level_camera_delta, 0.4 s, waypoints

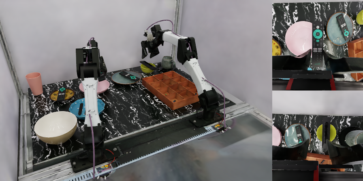R 78 557 1438, -48 67 57, 83 14 54, 65. L -224 583 1191, 1 71 70, 95 -24 22, 44. Camera 705, 0 51 86, 100 0 0

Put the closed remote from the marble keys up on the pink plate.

R522538521507506486500 L484527503487507520485
